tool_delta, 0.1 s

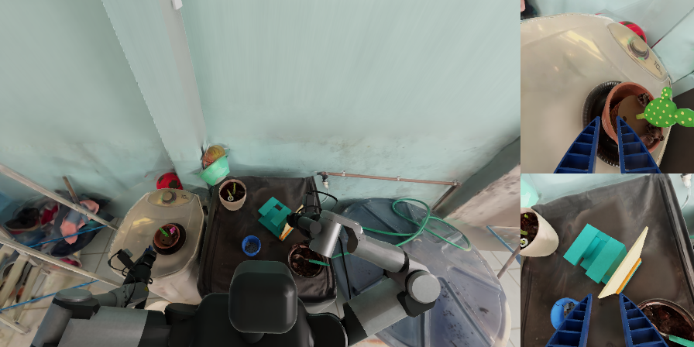R 157 776 439, -14 77 63, 97 24 -7, 30. L -532 1008 394, -24 46 85, 70 -53 48, 18. Camera 1063, 1 75 66, 100 -1 0

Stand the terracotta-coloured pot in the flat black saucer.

done
